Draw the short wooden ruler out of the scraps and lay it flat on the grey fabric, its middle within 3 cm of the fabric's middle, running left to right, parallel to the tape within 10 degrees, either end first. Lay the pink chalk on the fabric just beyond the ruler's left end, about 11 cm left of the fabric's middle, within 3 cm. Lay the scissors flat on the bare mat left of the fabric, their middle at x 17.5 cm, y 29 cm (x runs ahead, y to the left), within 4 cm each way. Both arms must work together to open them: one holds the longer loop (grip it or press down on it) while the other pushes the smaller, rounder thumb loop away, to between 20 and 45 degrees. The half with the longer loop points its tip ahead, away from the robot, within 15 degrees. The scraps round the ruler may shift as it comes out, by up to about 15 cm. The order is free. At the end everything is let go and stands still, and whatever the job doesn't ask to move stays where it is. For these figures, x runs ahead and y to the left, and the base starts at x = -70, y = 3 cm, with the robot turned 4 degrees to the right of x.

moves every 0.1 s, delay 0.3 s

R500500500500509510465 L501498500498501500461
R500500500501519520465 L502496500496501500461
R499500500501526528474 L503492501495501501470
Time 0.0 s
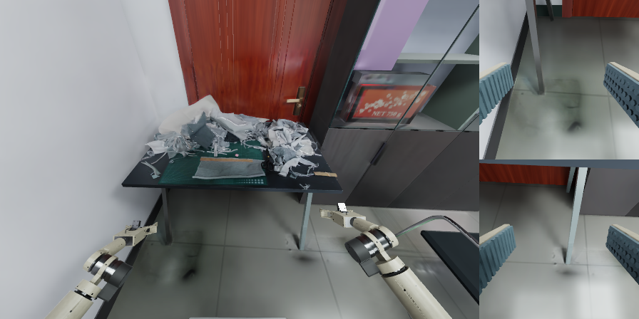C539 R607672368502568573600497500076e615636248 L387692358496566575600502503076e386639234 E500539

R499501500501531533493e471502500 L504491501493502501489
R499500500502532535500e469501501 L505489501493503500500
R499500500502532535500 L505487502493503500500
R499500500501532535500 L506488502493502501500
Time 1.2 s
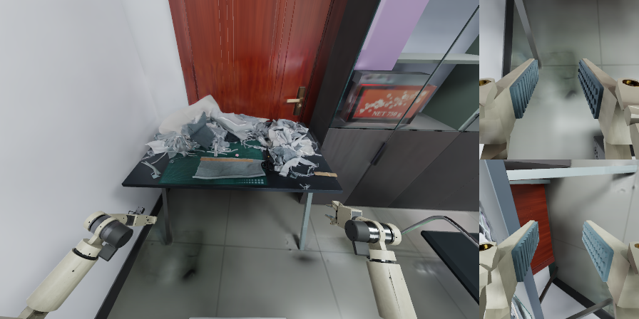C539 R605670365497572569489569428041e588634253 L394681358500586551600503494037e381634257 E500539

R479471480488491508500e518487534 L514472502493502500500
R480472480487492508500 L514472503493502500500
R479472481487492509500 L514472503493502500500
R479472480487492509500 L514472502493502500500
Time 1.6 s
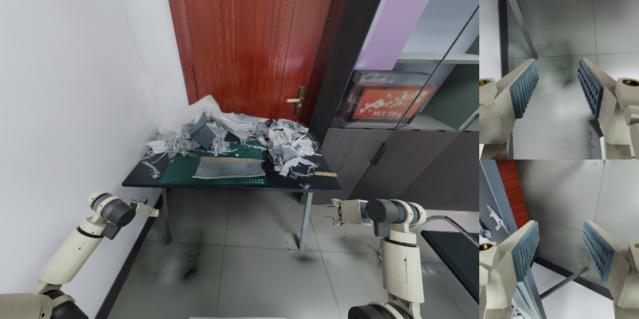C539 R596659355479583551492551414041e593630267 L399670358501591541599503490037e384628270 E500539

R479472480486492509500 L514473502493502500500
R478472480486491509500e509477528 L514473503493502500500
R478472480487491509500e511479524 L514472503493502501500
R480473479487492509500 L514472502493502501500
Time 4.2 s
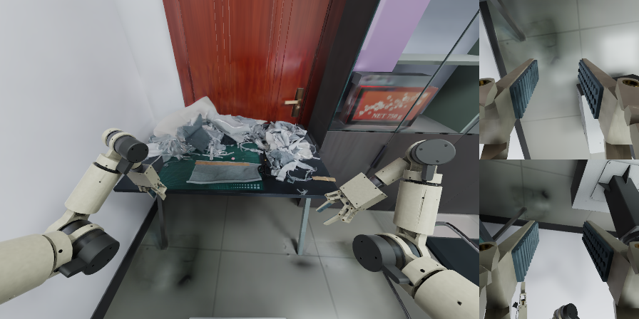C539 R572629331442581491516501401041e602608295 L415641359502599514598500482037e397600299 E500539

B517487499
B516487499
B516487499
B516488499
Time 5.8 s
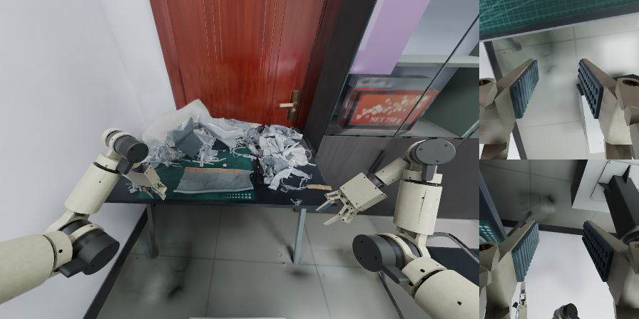C539 R572629331442581491516501401041e602608295 L415641359502599514598500482037e397600299 E500539

B516487499
B516488499
B516488499
B516488499
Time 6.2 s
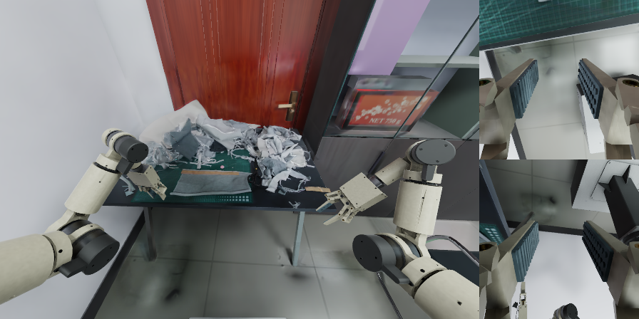C539 R572629331442581491516501401041e602608295 L415641359502599514598500482037e397600299 E500539

B517488499
B517488499
B517488499
B517488499
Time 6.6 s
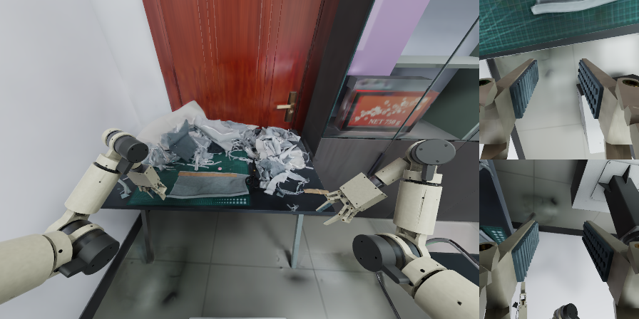C539 R572629331442581491516501401041e602608295 L415641359502599514598500482037e397600299 E500539

B516488499
B516488499
B516488499
B516488499
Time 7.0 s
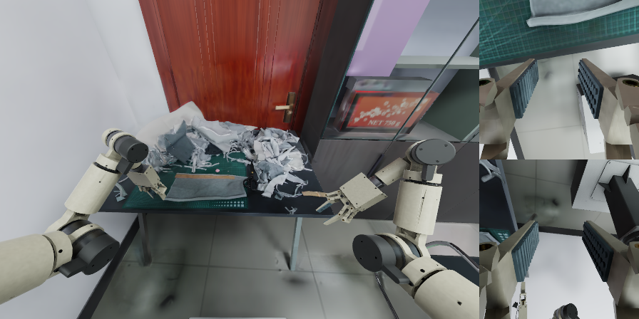C539 R572629331442581491516501401041e602608295 L415641359502599514598500482037e397600299 E500539

B517487499
B517487499
B517487499
B517488499
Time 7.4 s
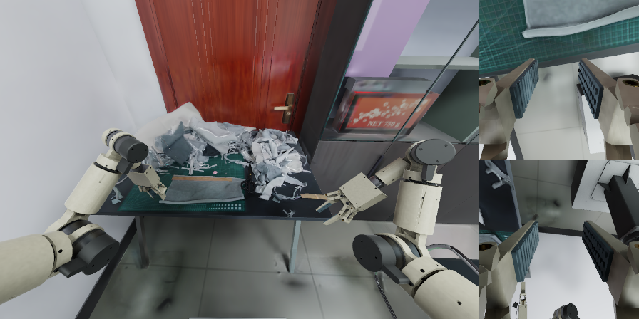C539 R572629331442581491516501401041e602608295 L415641359502599514598500482037e397600299 E500539

B516488499
B516488499
B516488499
B516488499
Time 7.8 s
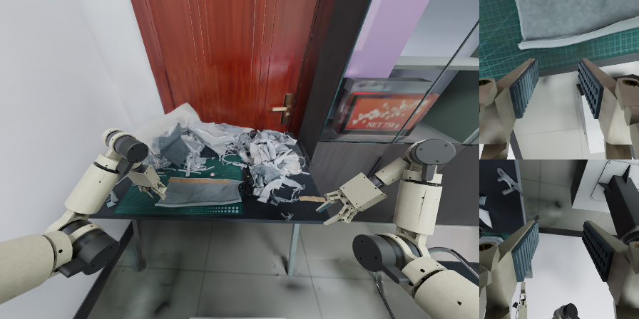C539 R572629331442581491516501401041e602608295 L415641359502599514598500482037e397600299 E500539

B517488499
B517488499
B517488499
B517488499
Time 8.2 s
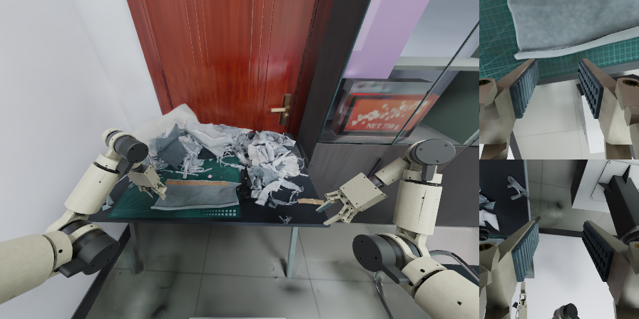C539 R572629331442581491516501401041e602608295 L415641359502599514598500482037e397600299 E500539

B516488499
B516487499
B516487499
B516487499
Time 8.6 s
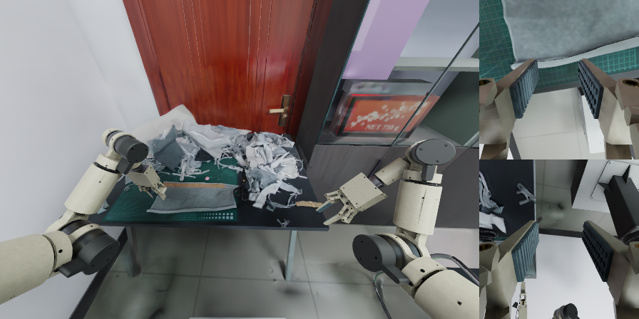C539 R572629331442581491516501401041e602608295 L415641359502599514598500482037e397600299 E500539

B517488499
B517488499
B517488499
B517488499
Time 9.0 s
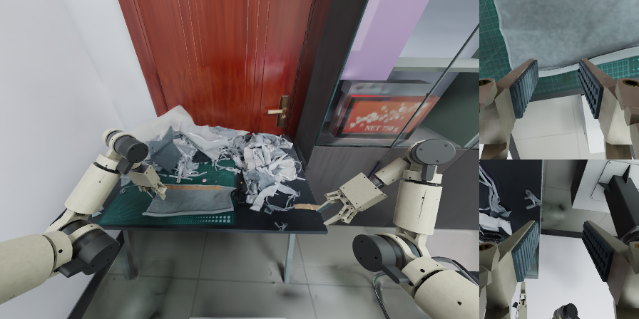C539 R572629331442581491516501401041e602608295 L415641359502599514598500482037e397600299 E500539

B516488499
B516488499
B516488499
B517488499
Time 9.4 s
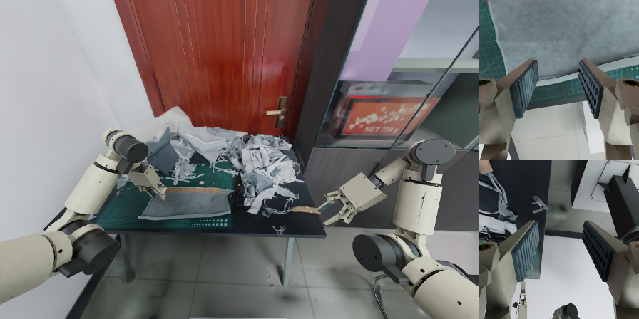C539 R572629331442581491516501401041e602608295 L415641359502599514598500482037e397600299 E500539

B517488499
B517488499
B517487499
B516487499
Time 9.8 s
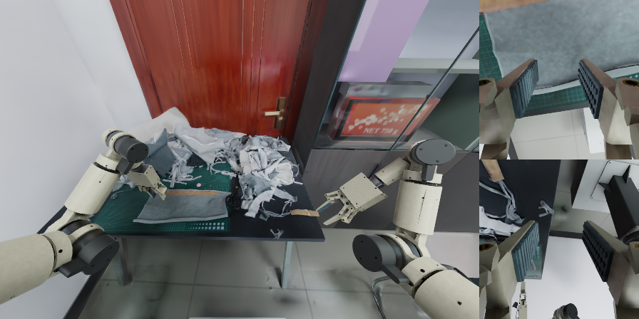C539 R572629331442581491516501401041e602608295 L415641359502599514598500482037e397600299 E500539

B516487499
B516488499
B516488499
B517488499
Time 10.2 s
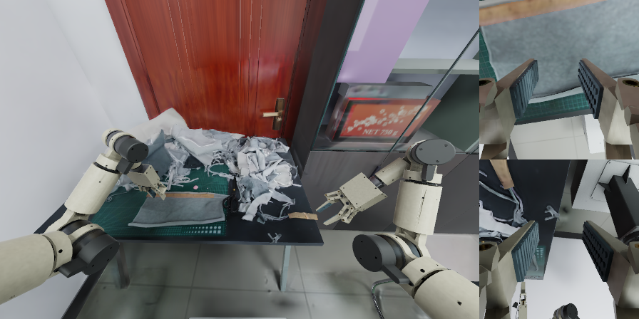C539 R572629331442581491516501401041e602608295 L415641359502599514598500482037e397600299 E500539

B517488499
B517488499
B517488499
B516488499
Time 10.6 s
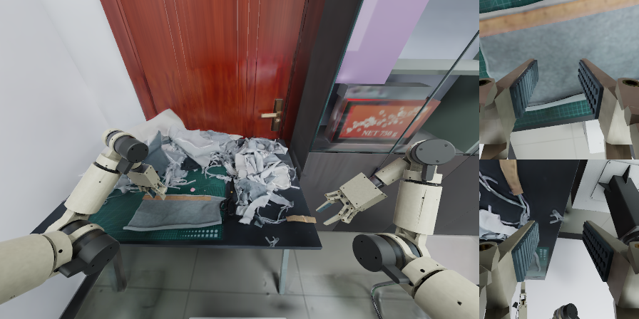C539 R572629331442581491516501401041e602608295 L415641359502599514598500482037e397600299 E500539

B516488499
B516488499
B516488499
B517488499
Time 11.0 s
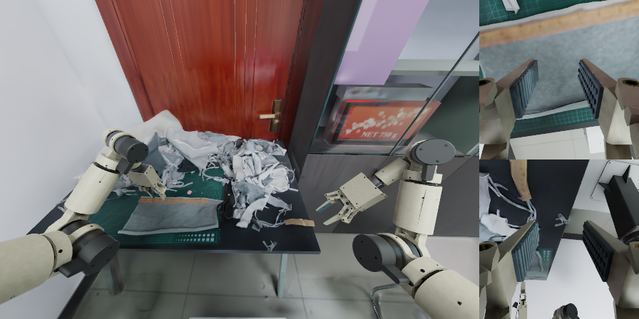C539 R572629331442581491516501401041e602608295 L415641359502599514598500482037e397600299 E500539

B517488499
B517488499
B517487499
B516487499
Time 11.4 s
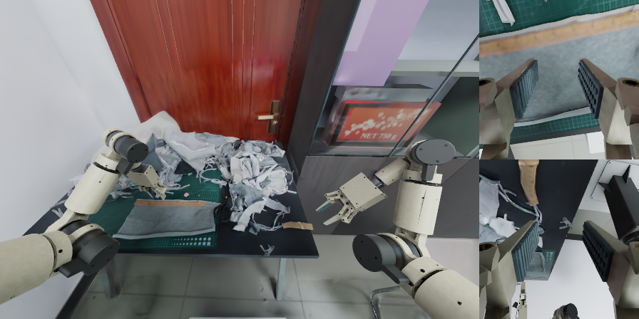C539 R572629331442581491516501401041e602608295 L415641359502599514598500482037e397600299 E500539

B516487499
B516488499
B516488499
B517488499
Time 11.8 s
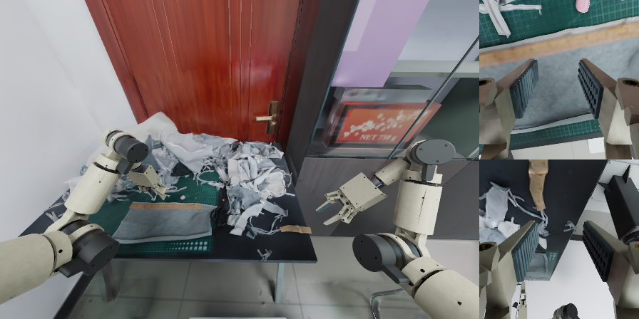C539 R572629331442581491516501401041e602608295 L415641359502599514598500482037e397600299 E500539

B517488499
B517488499
B517488499
B516488499
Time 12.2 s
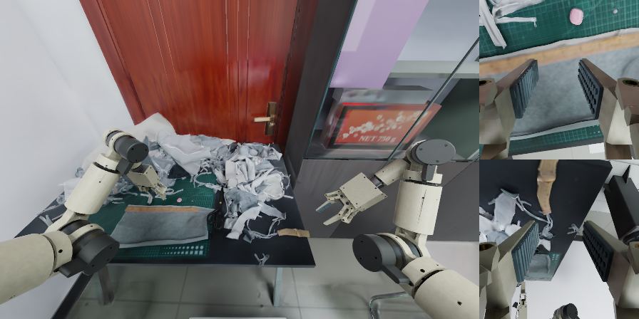C539 R572629331442581491516501401041e602608295 L415641359502599514598500482037e397600299 E500539

B516488499
B516488499
B516488499
B517488499
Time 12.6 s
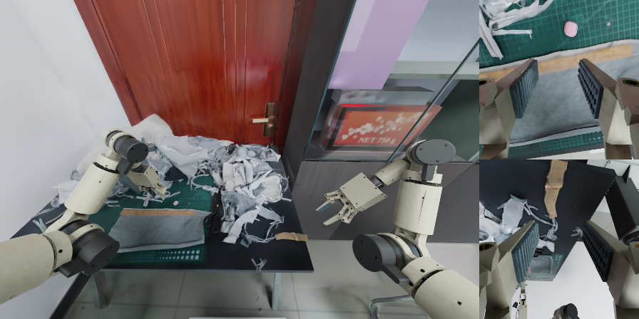C539 R572629331442581491516501401041e602608295 L415641359502599514598500482037e397600299 E500539

B517488499
B513490500
B508493500
B504496500
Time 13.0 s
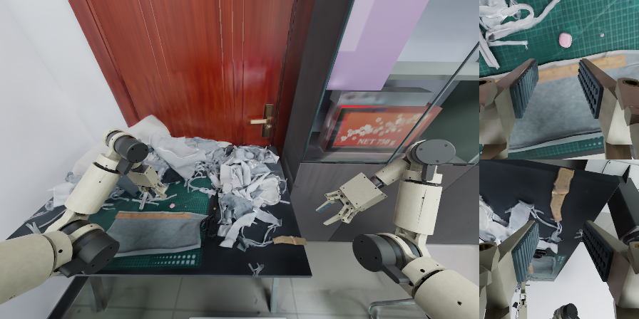C539 R572629331442581491516501401041e602608295 L415641359502599514598500482037e397600299 E500539

hold
hold
hold
L502506502499502500500e499499501
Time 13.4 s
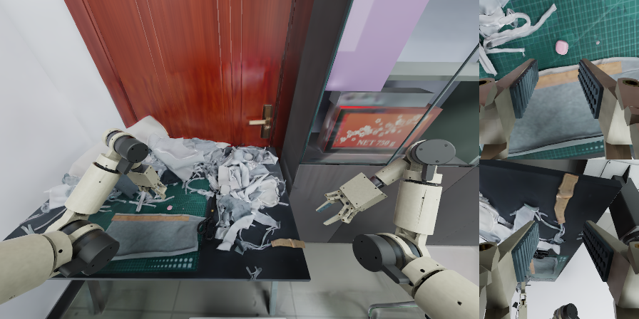C539 R572629331442581491516501401041e602608295 L415641359502599514598500482037e397600299 E500539

L506521507498507501500e496498501
L507538511497511502500e493498502
L503548509495511502500e491497502
L498546505495509501500e492498502
L496531502497505501500e495500501
L497512500e497501500
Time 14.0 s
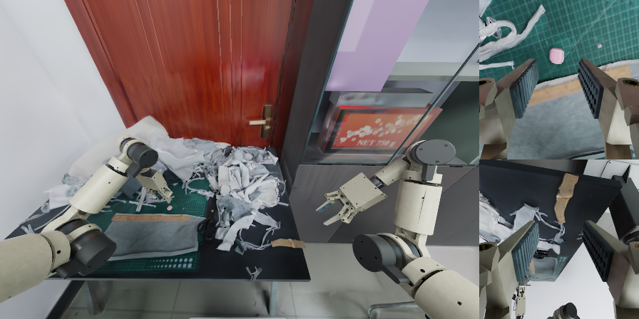C539 R572629331442581491516501401041e602608295 L417653363503599510596500471037e395599299 E500539

L499502500
hold
hold
hold
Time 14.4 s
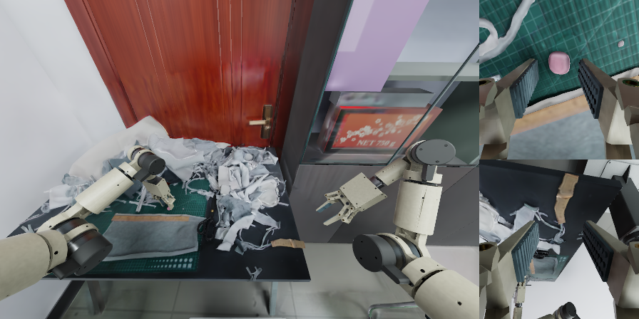C539 R572629331442581491516501401041e602608295 L416663364502600506594500465037e394598300 E500539

L500501500
L501502501
L501502501
L500502500
L500502500
L500502500
L500502501
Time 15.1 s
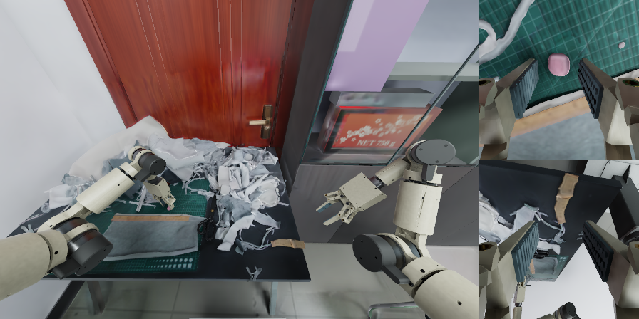C539 R572629331442581491516501401041e602608295 L417664364502600506594500465037e394598300 E500539

L500503501
L501502500
L501502500
L500503500
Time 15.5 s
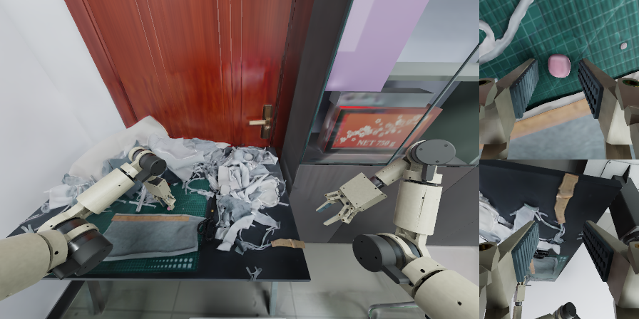C539 R572629331442581491516501401041e602608295 L417665364502600506594500465037e394598300 E500539

hold
L500502500
L500502500
L500502500
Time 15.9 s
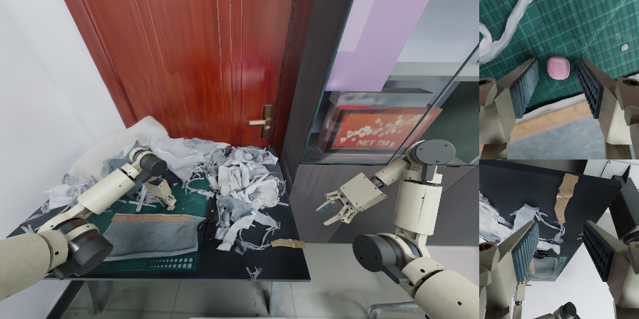C539 R572629331442581491516501401041e602608295 L417666364502600506594500465037e394598300 E500539

L500503500
L500503500
L500503500
L500503500
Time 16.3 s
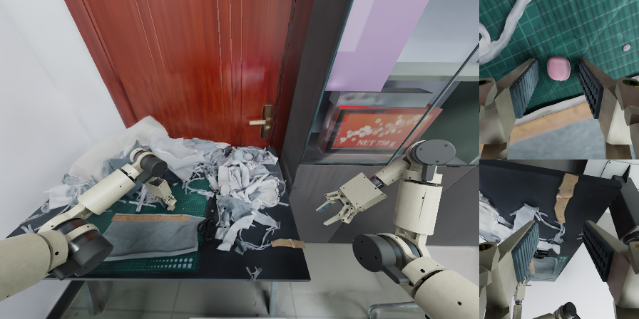C539 R572629331442581491516501401041e602608295 L417667364502600506594500465037e394598300 E500539

L500502500
L500500500
hold
L500500500
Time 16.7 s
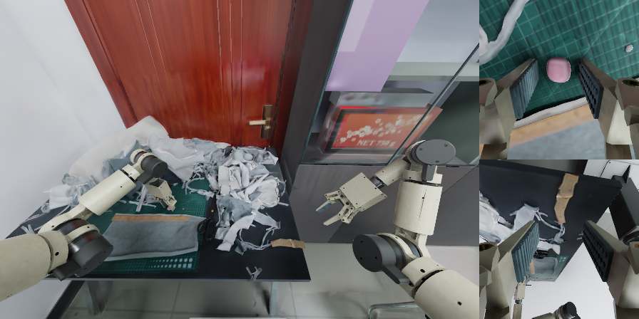C539 R572629331442581491516501401041e602608295 L417667364502600506594500465037e394599300 E500539

hold
L500498500
L500497500
L500498500500500500476
L500500500500500500476
L500500500500500500484
L500500500500500500495
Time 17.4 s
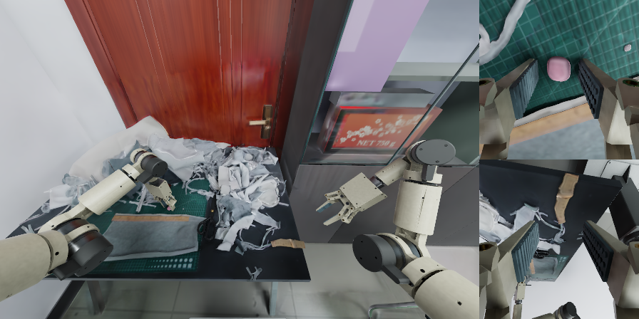C539 R572629331442581491516501401041e602608295 L417667364502600506593500464034e394598300 E500539

L500500500500500500495
L500500500500500500495
L500494499500500500505
L500487499
L487475489500492500500
L473466479500485500500
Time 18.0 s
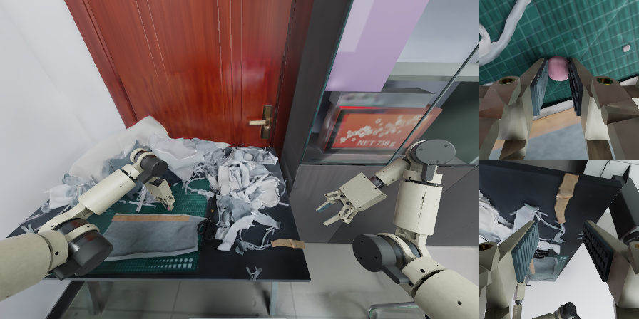C539 R572629331442581491516501401041e602608295 L417666364502600506593500464018e394599300 E500539

L483481487500491500500
L496497497
hold
hold
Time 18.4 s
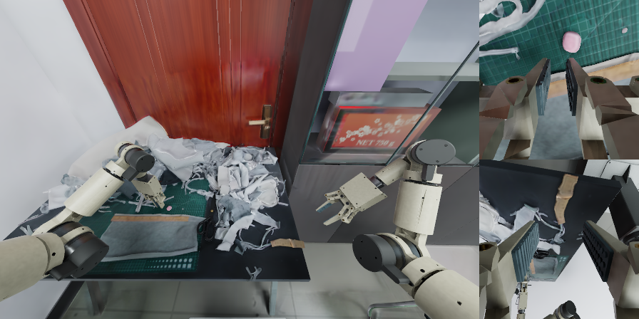C539 R572629331442581491516501401041e602608295 L411656359501600506597500476014e390600299 E500539

hold
L503503503500503500523
L506506505501506499523
L506507505501506499516
L503504503500503500500
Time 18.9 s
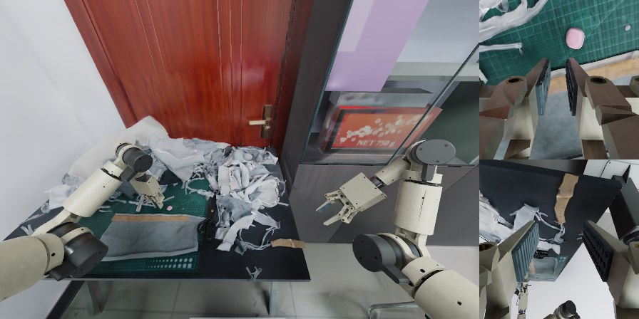C539 R572629331442581491516501401041e602608295 L410656359501600506597500476018e390601298 E500539

L503503502500503500500
L505505503500504500500
L505505504500504500500
L504504504500504500500
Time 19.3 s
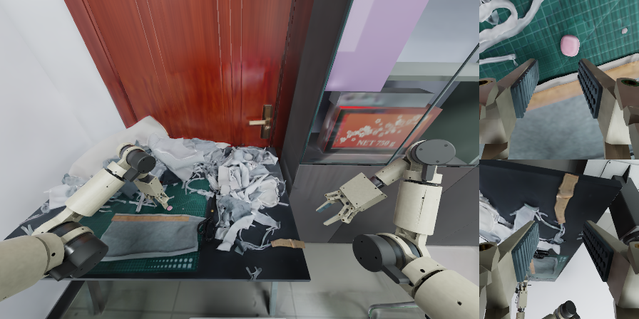C539 R572629331442581491516501401041e602608295 L412658361502600507595500469037e390600299 E500539

L503503502500503500500
L503503502500503500500
L503503502500503500500
L503503502500503500500
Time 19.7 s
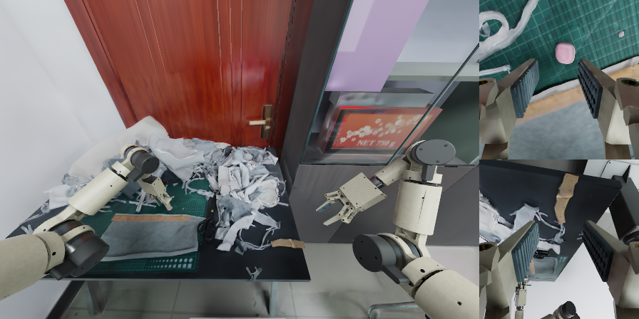C539 R572629331442581491516501401041e602608295 L414660362503600507593500464037e391599299 E500539

L502503502
L502502502500502500500
L502502502
L502502502500502500500
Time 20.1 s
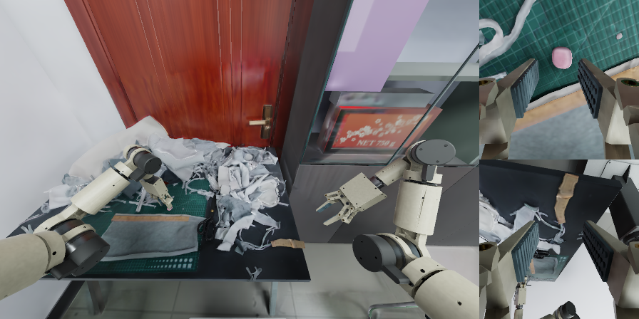C539 R572629331442581491516501401041e602608295 L415661363503600507592500460037e392599300 E500539

L502502502
L502501501500502500500
L501501500
L500502500
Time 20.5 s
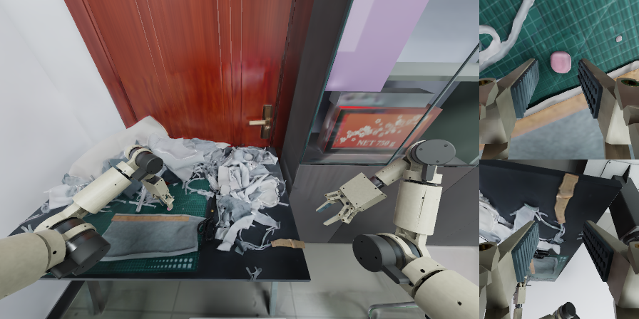C539 R572629331442581491516501401041e602608295 L416662364503600507591500458037e392598300 E500539

L500503500
L500503500
L500502500
L500502500
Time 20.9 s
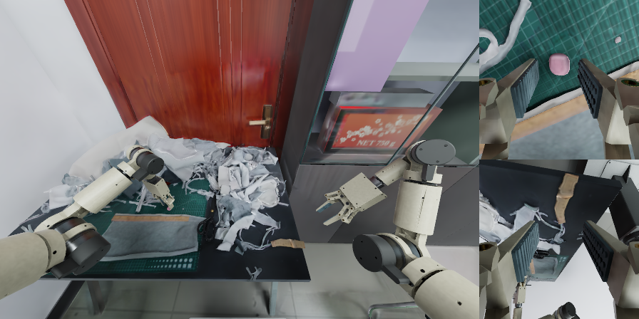C539 R572629331442581491516501401041e602608295 L417663364503600507590500456037e392598300 E500539

L500503500
L500503500
L500502500
L500502500
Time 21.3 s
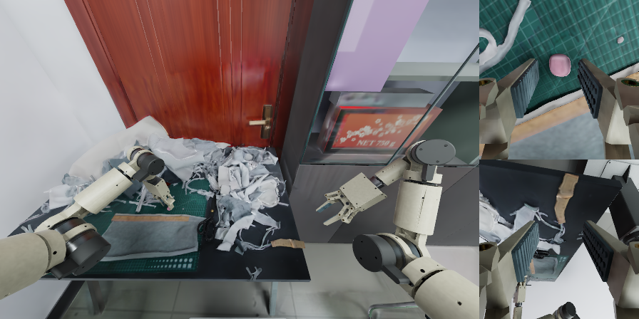C539 R572629331442581491516501401041e602608295 L417664364503600507590500456037e392598300 E500539

hold
hold
hold
hold
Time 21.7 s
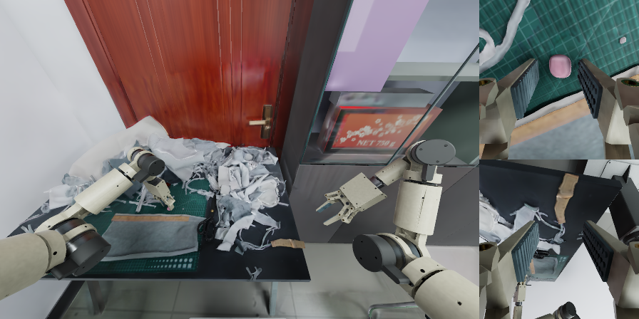C539 R572629331442581491516501401041e602608295 L416665364503600507590500456037e392598300 E500539

L500501499
L501502499
L501502500
L500502500
hold
L500502500
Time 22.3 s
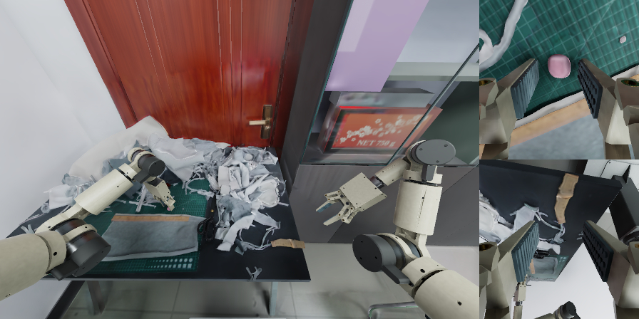C539 R572629331442581491516501401041e602608295 L417665364503600507590500456037e392599300 E500539

L500503500
L500502500
L501502500
hold
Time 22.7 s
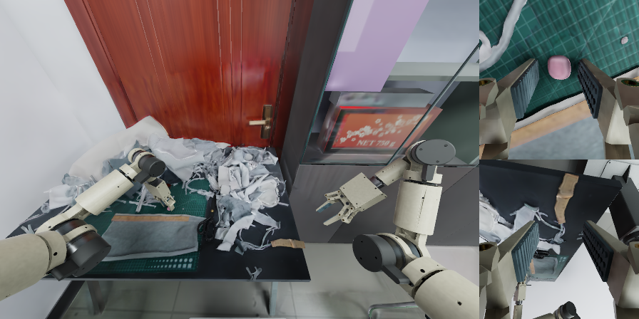C539 R572629331442581491516501401041e602608295 L417666364503600507590500456037e393599300 E500539

L500502499
L500502499
L500502500
L500503500
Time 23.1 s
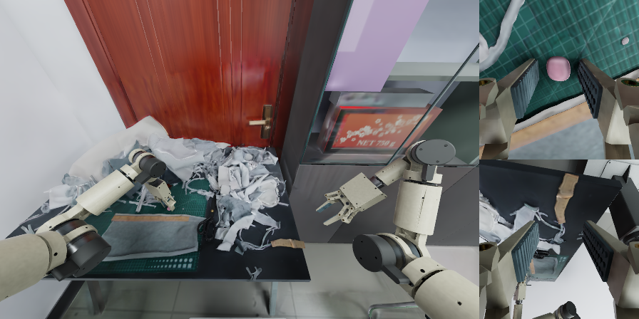C539 R572629331442581491516501401041e602608295 L417667364503600507590500456037e393599300 E500539

L500500500
L500500500
L500500500
L500499499
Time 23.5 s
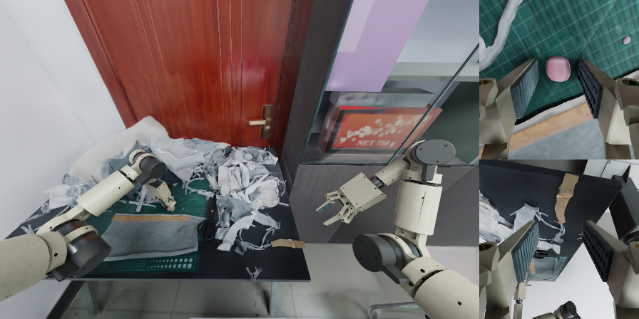C539 R572629331442581491516501401041e602608295 L417667364503600507590500456037e393599300 E500539

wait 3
L500500500
hold
L500499500500500500477
L500500500500500500477
L500500500500500500484
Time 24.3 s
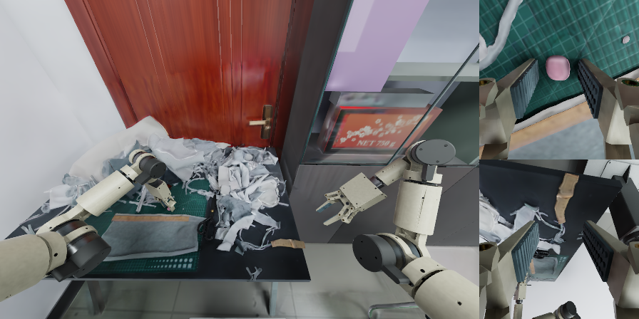C539 R572629331442581491516501401041e602608295 L417667364503600507590500456037e393599300 E500539

L500500500500500500493
L500500500500500500493
L500500500500500500493
hold
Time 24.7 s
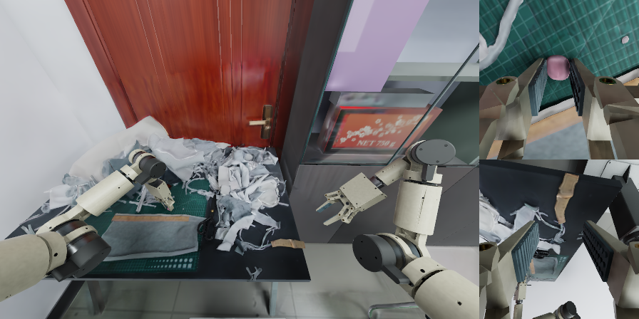C539 R572629331442581491516501401041e602608295 L417667364503600507590500456021e393599300 E500539

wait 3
L500494500
L500487500
L487475489500492500490
L473467478500484500490
L482482487500490500504
L496497498500498500490
L500500500500500500493
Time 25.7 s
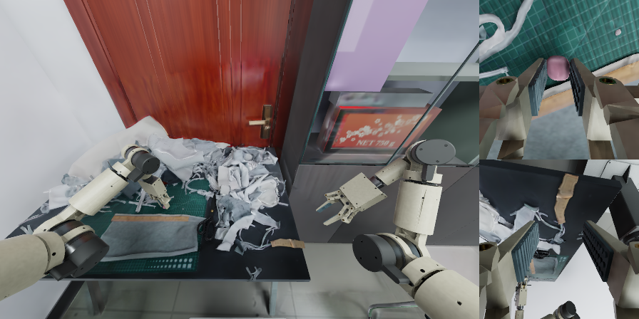C539 R572629331442581491516501401041e602608295 L413658360502600507593500464021e390600299 E500539

L500500500500500500493
L500500500500500500493
hold
L496502498e496502498
